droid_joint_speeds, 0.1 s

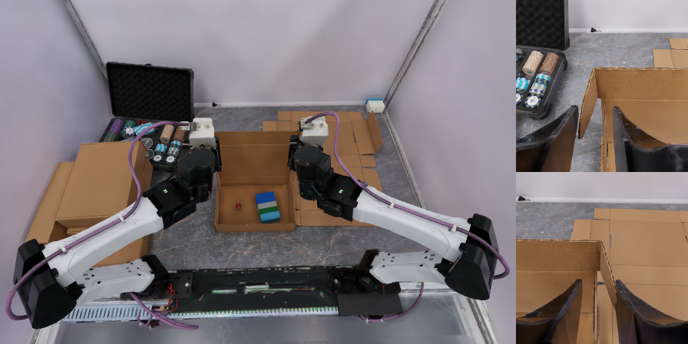R joints 53 69 53 -1 53 12, 307 -110 275, 98 -1 -18, -1 -100 2, 31. L joints -48 61 48 0 -48 -9, 306 145 277, 99 1 -17, 1 -100 -1, 31. Camera -160 26 866, 54 -2 -84, -3 -100 1

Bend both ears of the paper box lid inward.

[0.00, 0.00, 0.00, 0.00, 0.00, 0.03, 0.78, 0.00, 0.00, 0.00, 0.00, 0.00, 0.00, 0.78]
